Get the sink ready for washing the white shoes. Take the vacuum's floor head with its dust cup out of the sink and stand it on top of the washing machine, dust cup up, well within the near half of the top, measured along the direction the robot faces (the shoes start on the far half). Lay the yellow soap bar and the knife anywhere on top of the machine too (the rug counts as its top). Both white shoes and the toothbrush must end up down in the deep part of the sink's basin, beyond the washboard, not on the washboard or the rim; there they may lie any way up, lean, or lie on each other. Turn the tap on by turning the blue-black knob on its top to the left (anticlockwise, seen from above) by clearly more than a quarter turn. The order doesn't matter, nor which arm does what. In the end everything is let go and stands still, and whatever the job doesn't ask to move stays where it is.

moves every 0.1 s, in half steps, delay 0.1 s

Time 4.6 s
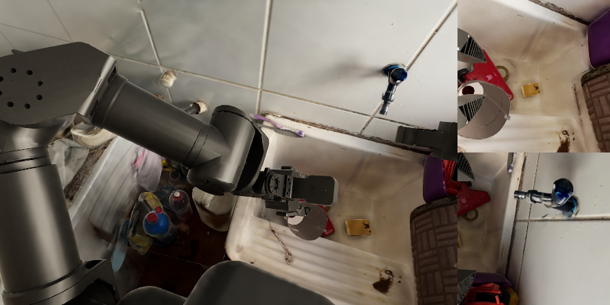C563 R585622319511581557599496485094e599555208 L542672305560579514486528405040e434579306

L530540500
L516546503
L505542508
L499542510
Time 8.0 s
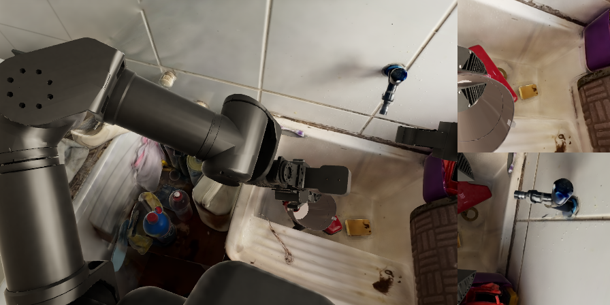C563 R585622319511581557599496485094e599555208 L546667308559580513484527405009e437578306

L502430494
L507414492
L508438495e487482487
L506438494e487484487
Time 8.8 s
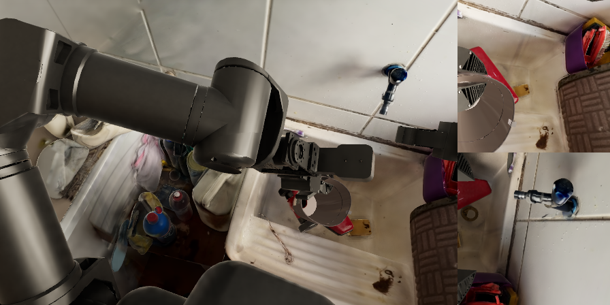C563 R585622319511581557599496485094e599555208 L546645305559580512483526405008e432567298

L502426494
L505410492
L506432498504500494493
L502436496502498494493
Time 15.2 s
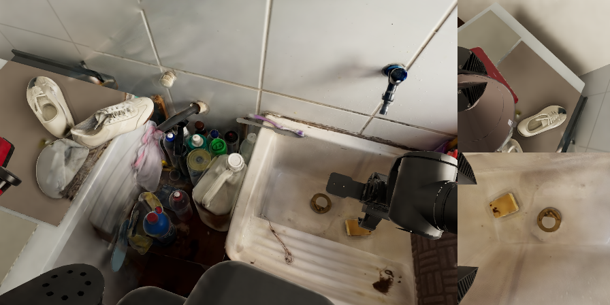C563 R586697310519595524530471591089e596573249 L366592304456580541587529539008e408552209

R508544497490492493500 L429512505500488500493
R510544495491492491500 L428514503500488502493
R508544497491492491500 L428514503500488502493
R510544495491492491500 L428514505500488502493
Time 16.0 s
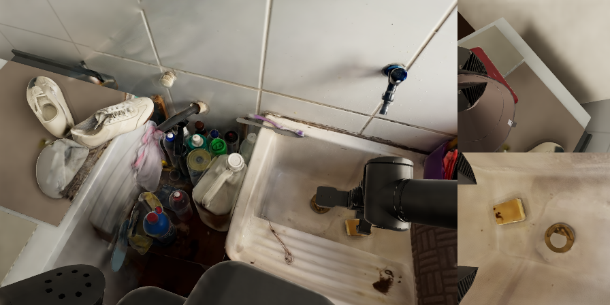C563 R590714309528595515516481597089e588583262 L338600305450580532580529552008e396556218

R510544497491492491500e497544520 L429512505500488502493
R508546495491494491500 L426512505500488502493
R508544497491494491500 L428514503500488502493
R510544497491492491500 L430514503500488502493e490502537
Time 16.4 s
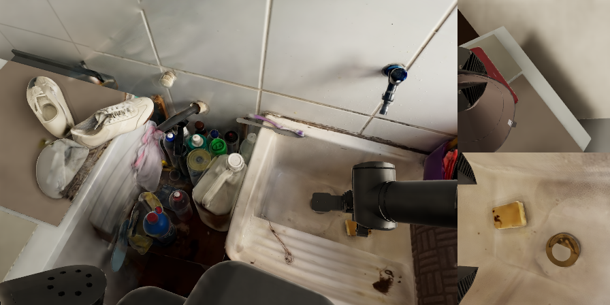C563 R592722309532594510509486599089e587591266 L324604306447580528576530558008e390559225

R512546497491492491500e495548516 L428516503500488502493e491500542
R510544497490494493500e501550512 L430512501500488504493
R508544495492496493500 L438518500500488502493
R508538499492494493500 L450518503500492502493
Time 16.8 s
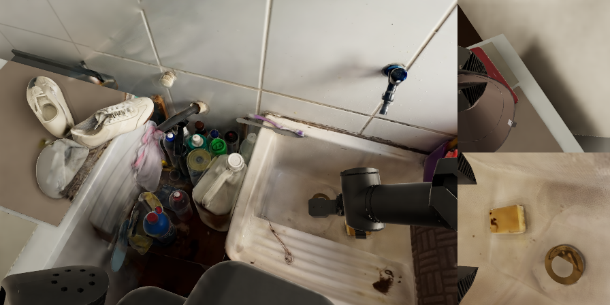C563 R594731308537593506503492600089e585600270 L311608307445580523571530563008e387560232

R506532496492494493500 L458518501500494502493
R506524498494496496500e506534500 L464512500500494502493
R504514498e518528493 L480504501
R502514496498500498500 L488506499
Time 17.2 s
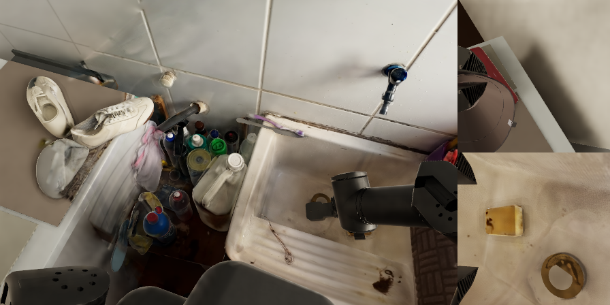C563 R595736308541591503499497600089e583606271 L304613307445581521569530566008e384563236

R500514500 L492508499e502496496
R500516498496498498500 L496512502e502498496
R504512500e510522495 L498508500
R502510500498498498500e514522493 L496506498
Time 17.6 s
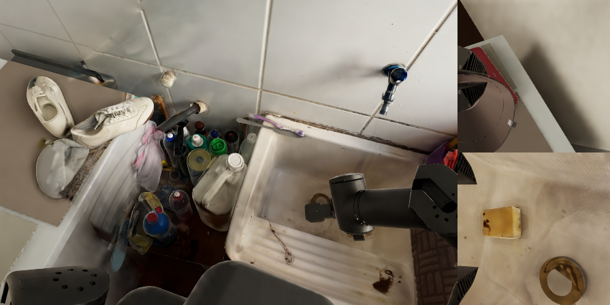C563 R596738308542591503498498600089e584609271 L303616307445581520568530566008e384563236

R500508496 L496504500
R498510498498498500500 L498504502
R504510498 L498506502
R502510498498498498500 L498506500
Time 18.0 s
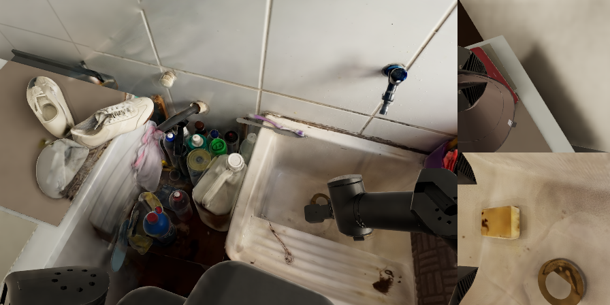C563 R596740308543590502497499600089e585612270 L303617307444580520568531567008e384564235

R502506498e508514497 L500504500
Re510512495
R498502496
R496502498
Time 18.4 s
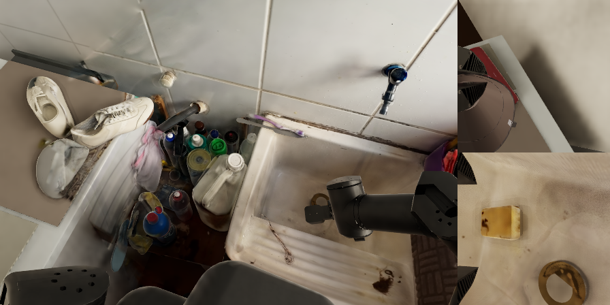C563 R597741308544590502497499600089e586614270 L303617307444580521568531567008e383564235

hold
hold
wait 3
R504508498 L500502498500500500530
R506518498 L500502500500500500530
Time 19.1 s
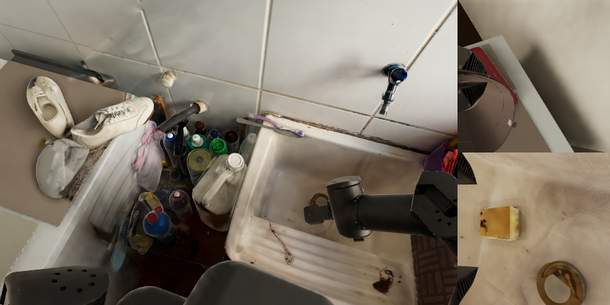C563 R596741308544590502496500600089e586614270 L303618307444580521568531567010e383564235

R514536497500498500500 L500500500500500500525
R520550497500496500500 L500498500500500500510
R522550495
R520544497e509544489
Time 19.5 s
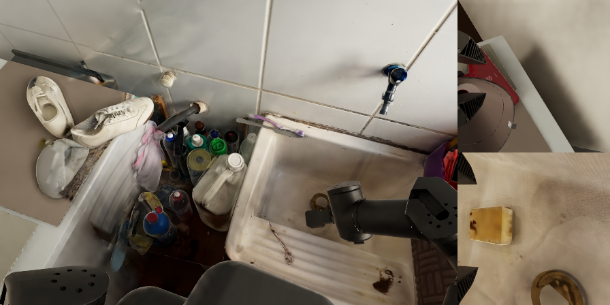C563 R599749307543590502495500600089e586620269 L303618307444580520568531567037e383564235

R518538503e509540489 L502492502
R516536497 L502486502
R514530503 L506468506
R514526503 L509452511
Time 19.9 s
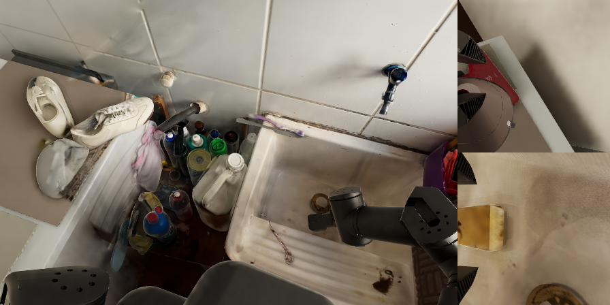C563 R602756306544590502495500600089e587627268 L303616307444580520568531566037e384563236

R510518505 L517444515
R508512505 L525448516500502502500
R504506504500498500460e509512491 L537460514498506502500
R502502502500498500460e511510491 L547472515498510502500
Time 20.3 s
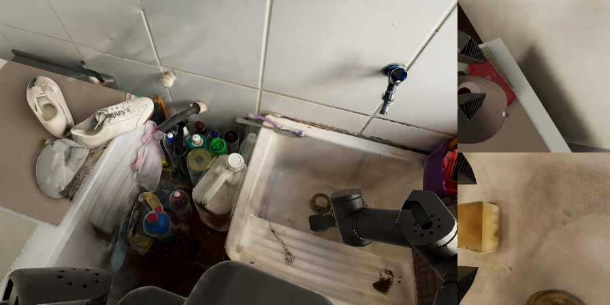C563 R604760307544590502494500600087e587630267 L307606310443580521568531566037e388559239

R500502498500500500460 L555486516496512502500
R496500500500500500460 L559494516496512502500e527478482
R498500500500500500460 L561500514496514502500e528478478
R498500502500500500460 L561502512496514504500
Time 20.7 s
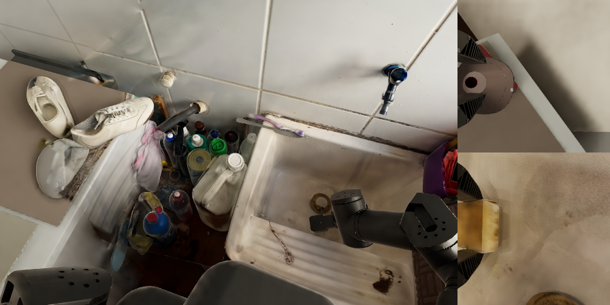C563 R605760307544590503494500600056e588631266 L318603313444580523573534559037e392555237

R498500502500500500460 L563506514496514502500
L563502516496514502500
Re511506491 L561504516496514502500
Re511508491 L561506516496516502500
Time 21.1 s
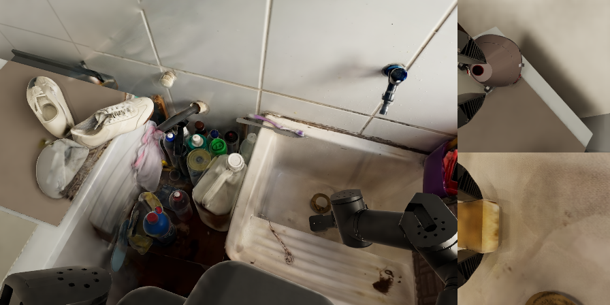C563 R604760307544590503493500600056e588631266 L330604315445579526577537551037e396552233

R500492496 L561508518496518500500
R498482498 L561510520496518500500
R494456504 L559514522496518498505
R492438505 L559516522496520498505
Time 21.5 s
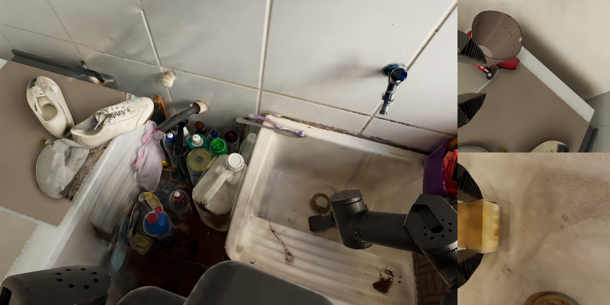C563 R603758306543590502494501600056e590630265 L341606319448580530583538541037e397552231

R488428507502502502490 L555518524496520498506
R486424507504504504490 L551520523496520496500
R489442509 L535516516496514498500
R485442511504504506490 L531516514496514498505
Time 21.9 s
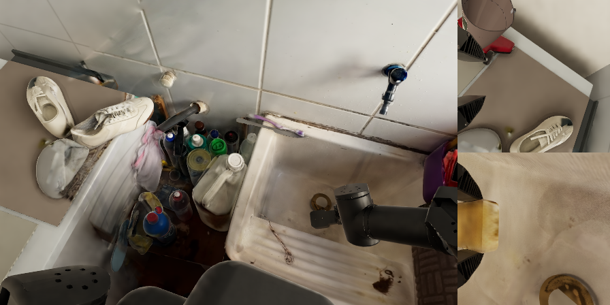C563 R601745306542591502496500600056e594619265 L351609323454582534588538529043e396553230

R484434507501508508490 L533518516496516496500
R483424515505508508490 L535520518496516496500
R479424515505508510490 L531520520496516496505e493504508
R481424511505510512490e515438481 L531524520496518494505e491506509
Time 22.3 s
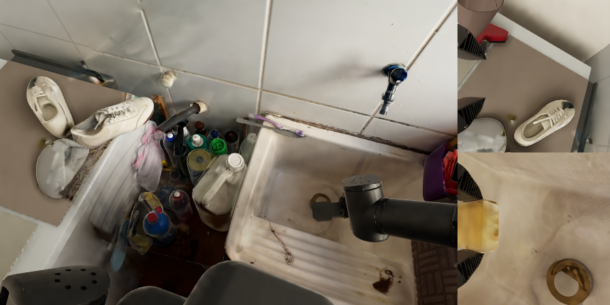C563 R597733306537593500502499600056e597610262 L357613327459584536591536518048e394554232

R481420515505510512490e513438479 L529524520496518496500
R489446515506504506490 L521516513498512496500
R487448513504506506490 L521516513498512496505
R481436509503510510490 L525520518496514496500
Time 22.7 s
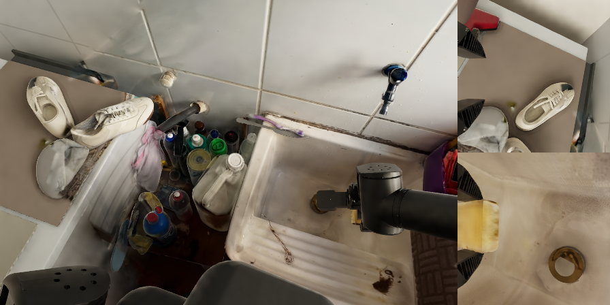C563 R594721306530595499509498600056e600600259 L361617330466586539594534508052e391556233

R483418519507510510490 L531526520496516494500e491506513
R489446513506506506490 L521516513498512496500e501498508
R489446513506506506490 L519518513496512498505
R485434509507508509490 L523522516496514498500
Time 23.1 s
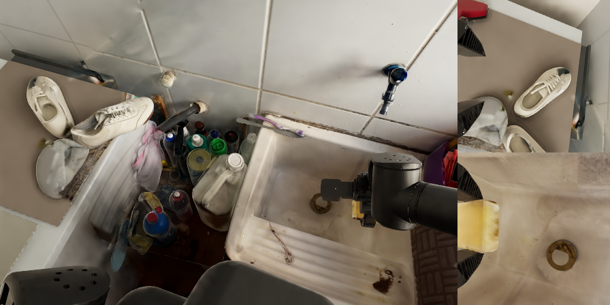C563 R591710307524597499515497599056e602593254 L366621334472587540595531499056e389558236

R485418517511510509490 L531528520494518494500
R485420515511510509490e506454466 L533526520494520494506
R487420515514510507490e506454466 L533526522496520494505
R493424518514508503490 L531524520496518494500e495506516
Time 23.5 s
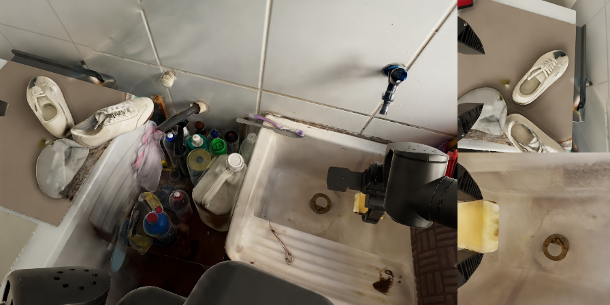C563 R587696308517598502524494597056e604586248 L371626338480590540595527486062e386560239

R493426516518508503490 L533526520496518494506e497504518
R493422518522510501490 L531530522496518496505
R495432516518508501490 L529528520496516496500
R495430518522506497490 L531526520494518494505
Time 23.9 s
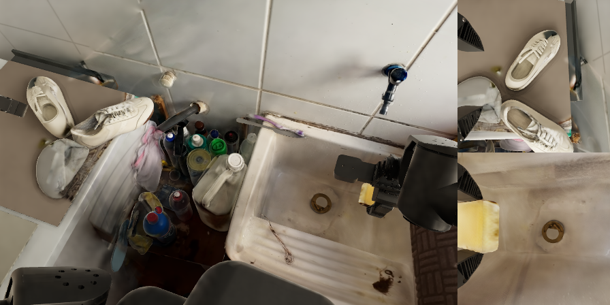C563 R586683309516598511531484594056e606580241 L377631342489591540594523474068e384563243

R501424518528510496490 L536528524494522494505
R499436518522506497490 L529524520496516496500
R501436518524508496490e504482474 L529526520496518494506
R505426516530512494490e502480472 L534530524496522494505
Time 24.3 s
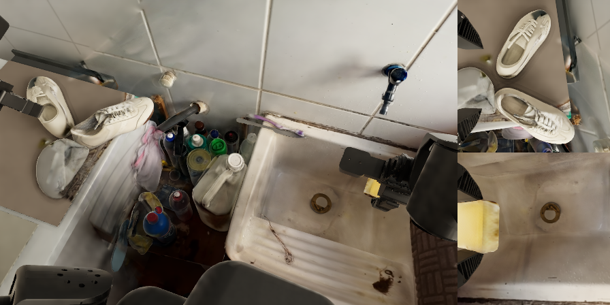C563 R586672311519595524537470588056e608578236 L382636346497593538590518461073e383565247

R503434518524506494490 L529526518496516496500
R503436518524506494490 L529524518496516496506
R505428516530510494490 L534528524496520494505
R503436518526508496490 L527524518496516494500
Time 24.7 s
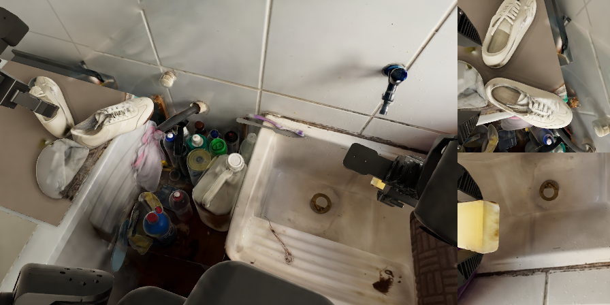C563 R586660313525589538542454579056e608574232 L388641351506593535585514449078e381568252

R503436518526508496490e489468477 L527524518496516494506
R505424518530510494490e482456471 L532528526496520494505
R511430519524508494490 L527526518494516496500
R507436516524508494490 L525524518494516496506
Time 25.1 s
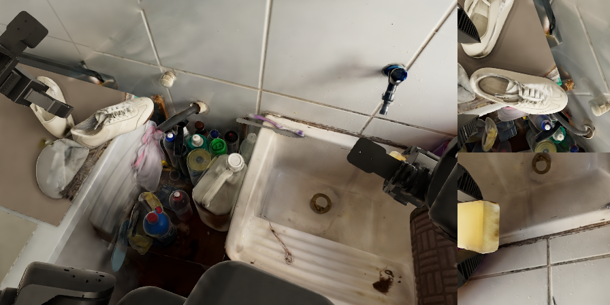C563 R586648315531580551545440566056e607570228 L394646355514594531578509438084e381571258

R507432516528510494490 L529524524496518494505
R505436516524508494490e483470477 L525526520496516494500
R503446516520506495490e481468479 L521520515498512496505
R505452512518506495490 L517514513498510498500
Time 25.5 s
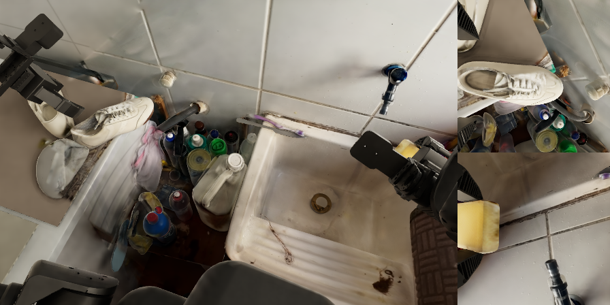C563 R587638316537571560547430553056e605565224 L399651358521594526571504430090e381573263

R505458510516504495490 L515512511498510498500
R503464510514502497490 L513510511498508498500
R501470510512502497490 L512510507498506496500
R499474508510500499490 L508508507
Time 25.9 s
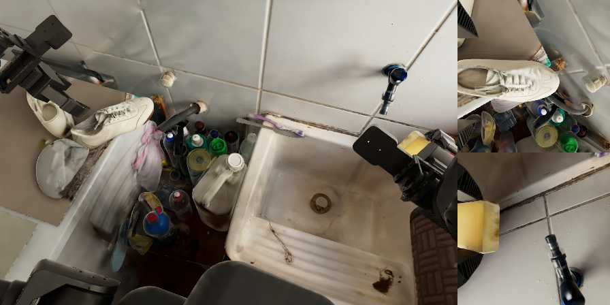C563 R588632317541564565547424545056e603562222 L402653360524594524566502425092e382574266

R499478508508500499490 L506506506500504498500
R501478508508500499490e493490491 L508504507500506500500
R501478508508500497490e493490491 L508506505498504498500
R501476508508500497490 L510506505498504498500
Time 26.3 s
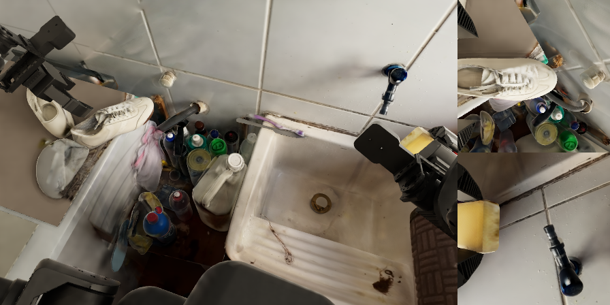C563 R588629318543561567548422541056e602561221 L403655361526594522564501423092e382575268

R499482508506500498490 L506504504
R500486506 L504500502
R500490506
R500490506
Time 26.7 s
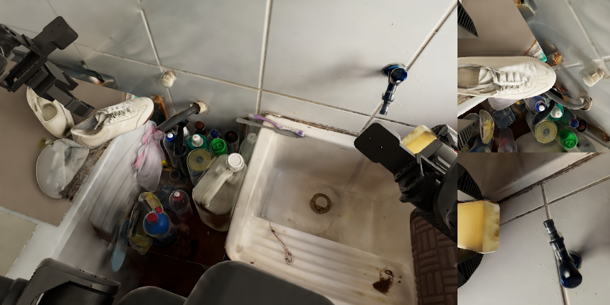C563 R588627318544559568547421539056e601560221 L404655362526594521563500422092e382575269

R500490506
R500490506
R498494504
R500496502
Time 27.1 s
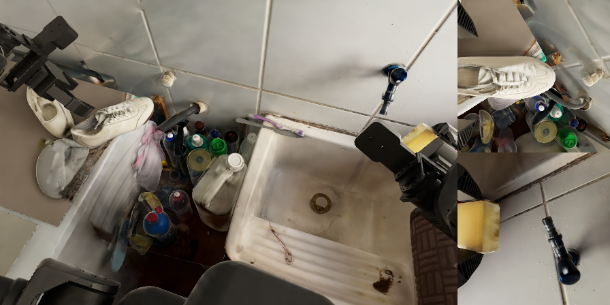C563 R588627318544558568547420538056e601560220 L404655362526594521563500422092e382575269

hold
hold
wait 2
L500510502
L502518502
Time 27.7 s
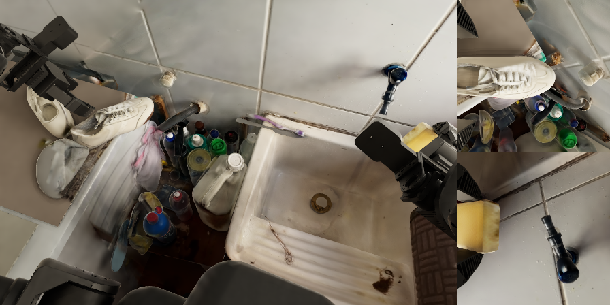C563 R588626319543558569547420538056e601560220 L404655362527594522563500422092e382576269

L502536504
L504550504
L506562502
L508564503
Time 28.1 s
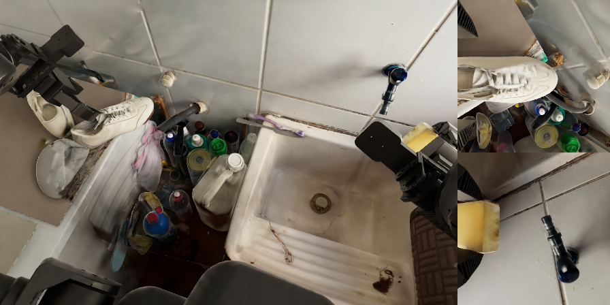C563 R588626319543558569547420538056e601560220 L405663363526594522563500422092e381579271

L508562503
L508558503
L506534502
L504528502
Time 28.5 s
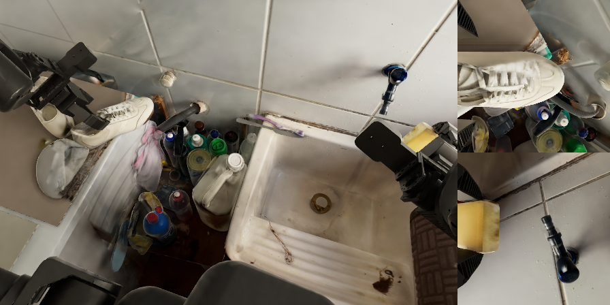C563 R588626319543558569547420538056e601560220 L406674364527594521563500422092e380584274

L506528506
L504532502
L504526502
L504520502
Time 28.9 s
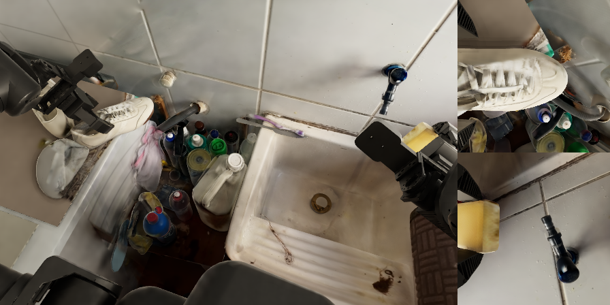C563 R588626319543558569547420538056e601560220 L407680365527594521563500422092e380587276

L504518502
L502514502e496516504
L502512502e496514502
L502508500
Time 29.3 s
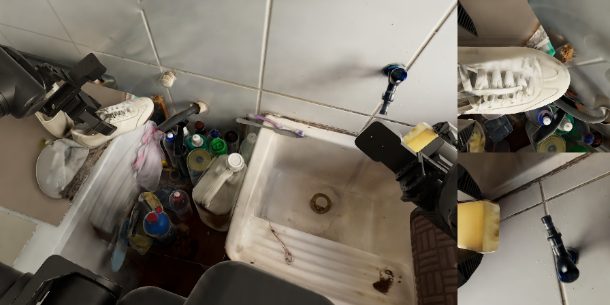C563 R588626319543558569547420538056e601560220 L408683365527594521563500422092e380589278

L502508502
L502512502
L502510500
L500506500500498500460
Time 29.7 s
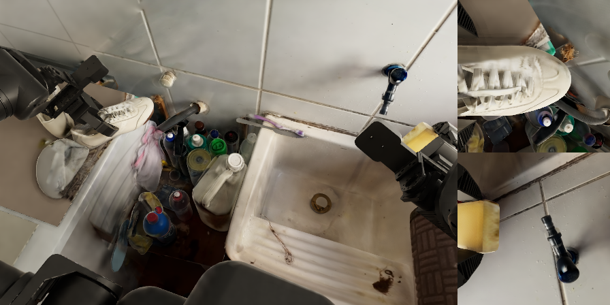C563 R588626319543558569547420538056e601560220 L408685366526594521563500422092e380590278

L500500500500498500460
L500500498500500500460
L498504498500500500460
L498504498500500500460
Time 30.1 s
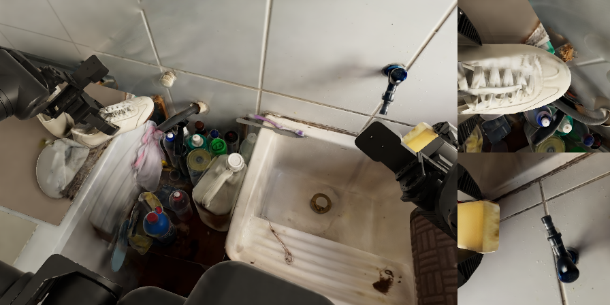C563 R588626319543558569547420538056e601560220 L408685366527594522563500422077e380590278

L498504498500500502460
hold
hold
hold
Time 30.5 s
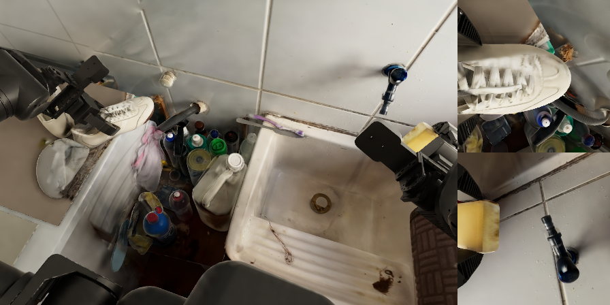C563 R588626319543558569547420538056e601560220 L408685366526594522563501422077e380590278

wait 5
L498488498
L498476496
L498444494
L504418494
L516410493502502498490
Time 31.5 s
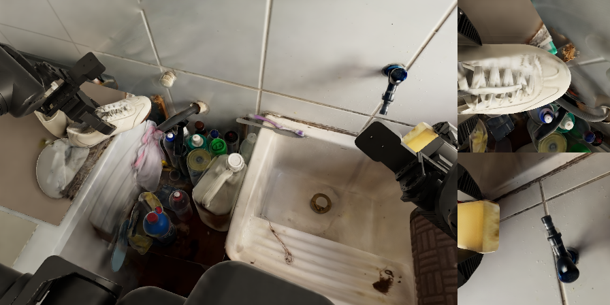C563 R588626319543558569547420538056e601560220 L407679364526594521563500423077e380587276

L527418488502504498490
L541434483502508500490
L551446479504508500490
L560462476502510498490e501486486
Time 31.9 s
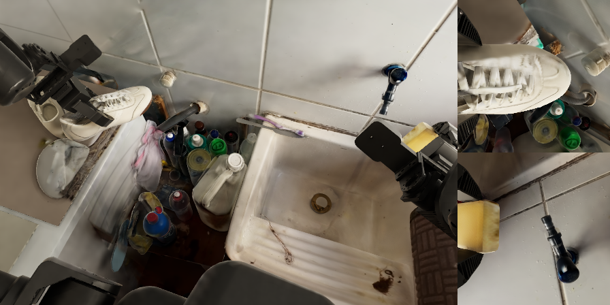C563 R588626319543558569547420538056e601560220 L413665361526594520561500421077e381580272

L562468478502510498490
L568478478504510498490
L570484476504512500490
L572488473502512500490
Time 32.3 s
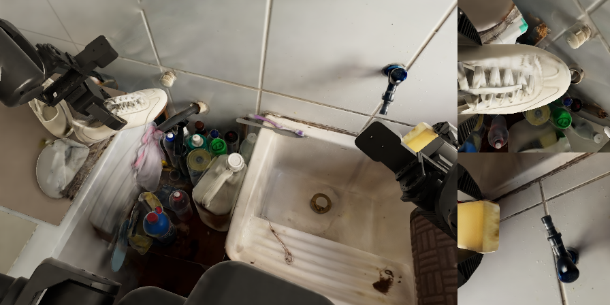C563 R588626319543558569547420538056e601560220 L425661356528594520556501417077e382578271

L572492475502512500490
L572494473502512500490
L572494473502512500490
L572492473502512500490
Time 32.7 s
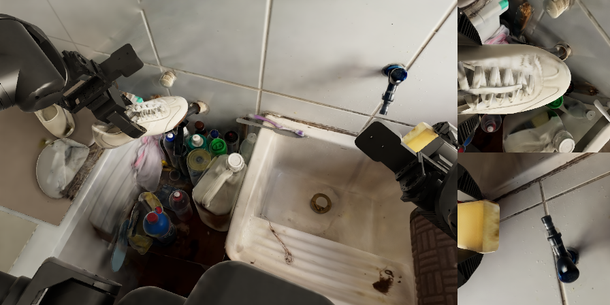C563 R588626319543558569547420538056e601560220 L438661350529594519550502413077e384575272

L572494473502512500490
L572494473502512500490e519492519
L572494473502512500490e521492519
L572494473502512500490
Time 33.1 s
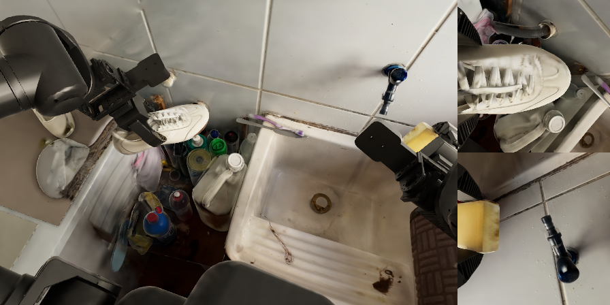C563 R588626319543558569547420538056e601560220 L452661345529594517544503410077e388572275

L572494473502512500490
L572494473502512500490
L572494473500512500490
L572496473500512500490
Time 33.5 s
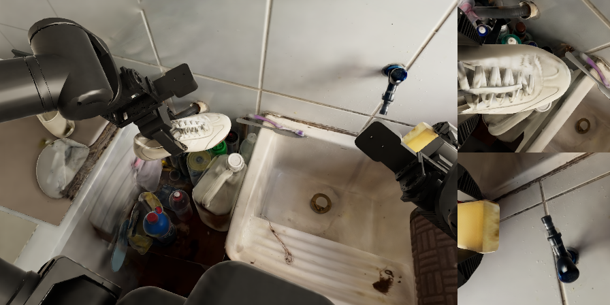C563 R588626319543558569547420538056e601560220 L465660339530594516537503407077e394569279

L572496475502512500490
L574496473502512498490e535488520
L574496473502512498490e537490522
L574498473502512498490
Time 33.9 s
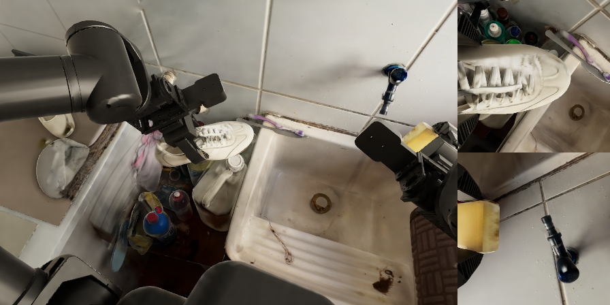C563 R588626319543558569547420538056e601560220 L479660334531594514530504405077e402565283

L574500475504512498490
L574502477504514498490
L576504477502514498490
L575504481502514496490
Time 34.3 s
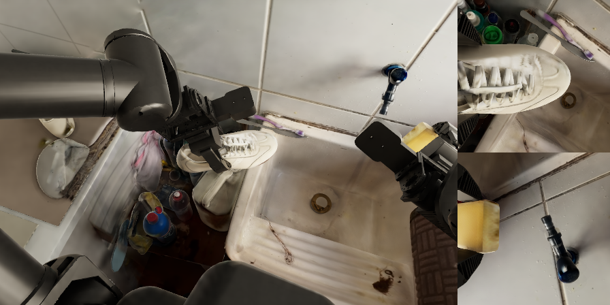C563 R588626319543558569547420538056e601560220 L493661329533594513522506403077e411562287

L575504485504514494490e542502525
L575506485504514494490
L577508483504514494490
L577508485504514494490
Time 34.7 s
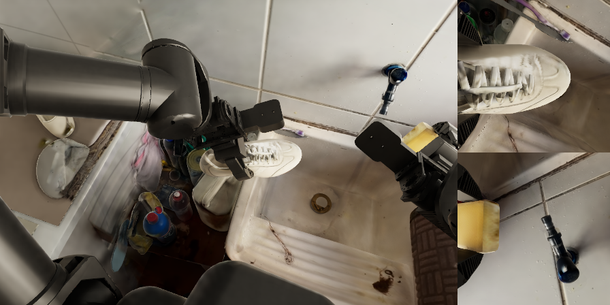C563 R588626319543558569547420538056e601560220 L507664326536592512513508401077e421562291

L575510487504514494490
L575512491506514494490
L575512491507516492490
L577512489507516492490e542524525
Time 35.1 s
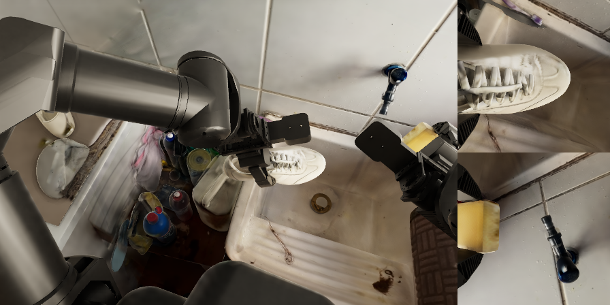C563 R588626319543558569547420538056e601560220 L521667323540591512504511401077e431564295

L577512489507514492490
L577514489505514492490
L575514491505516492490
L571518493506514494490
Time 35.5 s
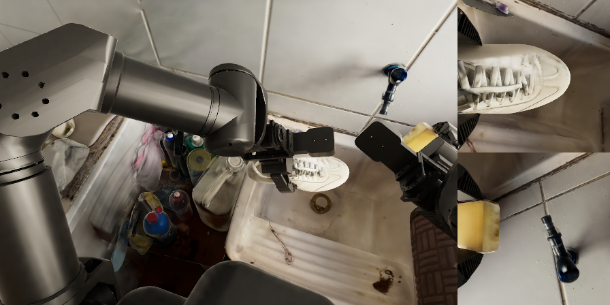C563 R588626319543558569547420538056e601560220 L535671322545588511494516401077e440568300

L571520491506514494490
L567528492506514496490e540546525
L562534496506512496490e538554529
L554544498506510496490
